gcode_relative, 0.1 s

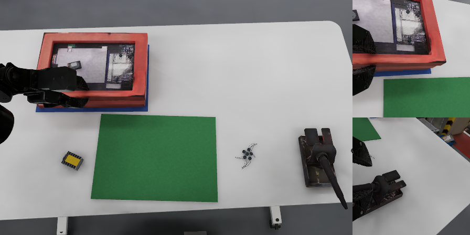R 365 -444 150, 55 37 -74, -31 -74 -60, 42. L 558 228 85, 30 -43 -85, -94 0 -33, 22. Camera 161 -5 859, 39 -2 -92, -1 -100 2

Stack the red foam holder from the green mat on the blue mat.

T1 G91 G1 X0.0 Y0.0 Z0.0 A0.0 B0.0 C0.0 S42.2
T2 G91 G1 X0.0 Y-0.3 Z-2.1 A0.0 B0.0 C0.0 S0.0
